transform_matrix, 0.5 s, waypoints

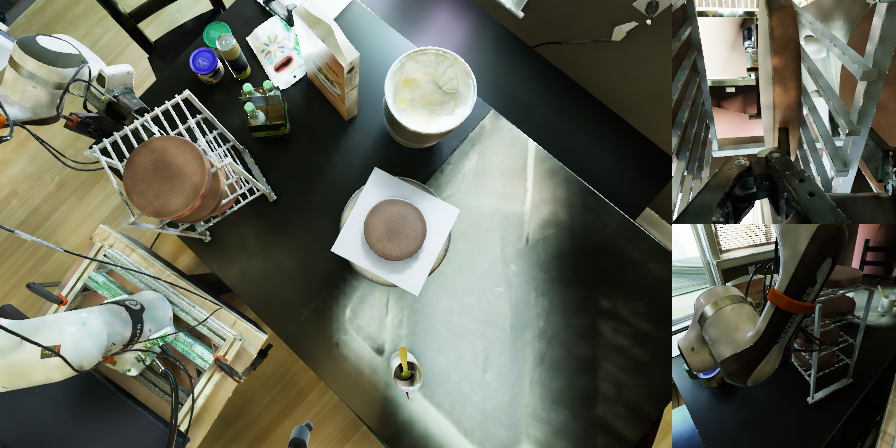R 413 90 266, -19 -97 -16, 2 16 -99, 55. Camera 430 -375 968, 7 9 -99, 54 -84 -4
matrix: -0.982 0.023 -0.185 0.413 0.186 0.158 -0.970 0.090 0.007 -0.987 -0.160 0.266; gripper: 0.055

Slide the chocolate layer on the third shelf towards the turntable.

matrix: -0.987 0.029 -0.159 0.451 0.162 0.170 -0.972 0.165 -0.001 -0.985 -0.173 0.268
